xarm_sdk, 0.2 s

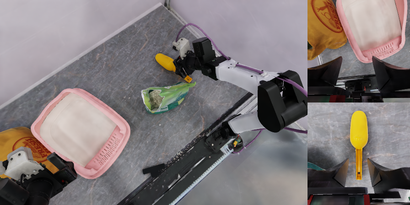R 369 -338 64, 68 14 -72, 20 -98 -1, 55. L 283 281 239, 62 -8 -78, -10 -100 2, 82. Camera 147 -2 801, 21 -16 -96, -62 -78 0
right.set_servo_cartesian([368.5, -337.8, 64.5, -179.2, -43.9, 10.8])
right.set_gripper_position(564)
left.set_servo_cartesian([283.4, 281.4, 239.2, 178.6, -38.8, -4.6])
left.set_gripper_position(850)

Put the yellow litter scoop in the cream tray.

right.set_servo_cartesian([370.6, -338.4, 45.4, -179.5, -44.2, 11.1])
right.set_gripper_position(570)
left.set_servo_cartesian([283.5, 281.3, 239.3, 178.5, -38.9, -4.6])
